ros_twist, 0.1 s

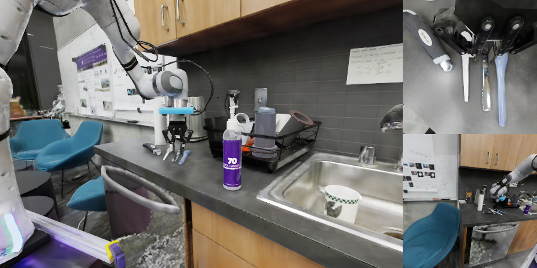R 528 -163 14, -25 -7 -97, 31 -95 -1, 30. Camera -172 -570 240, 90 38 -19, 38 -92 -3

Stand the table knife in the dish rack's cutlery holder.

twist: {linear: {x: 0.000, y: 0.000, z: 0.000}, angular: {x: 0.00, y: 0.00, z: 0.00}}
gripper: {position: 0.030}
